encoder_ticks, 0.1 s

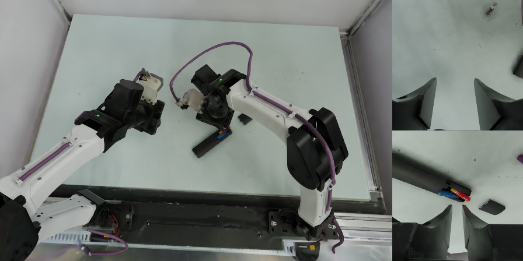R joints 42 118 93 -59 -2 -30, 292 -56 59, 5 8 -100, 95 -31 3, 17. L joints -26 73 45 -21 -1 -1, 288 173 106, 60 -27 -76, -41 -91 0, 61. Camera -27 21 821, 36 1 -93, 5 -100 1
2525,3394,3103,1373,2023,1710,17,1758,2880,2557,1808,2041,2037,61

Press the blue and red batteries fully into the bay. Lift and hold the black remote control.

2507,3425,3134,1348,2036,1915,16,1579,2864,2434,2077,2004,2010,62
